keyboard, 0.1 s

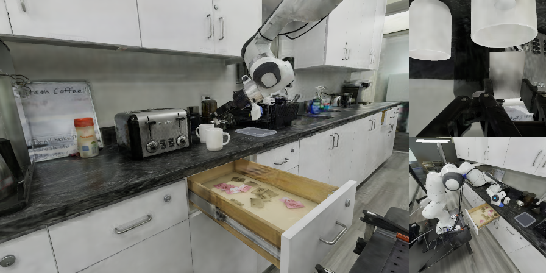R 39 94 869, -81 48 34, -39 -1 -92, 37. Camera 248, -1 21 98, 100 5 0

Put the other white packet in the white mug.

> x11
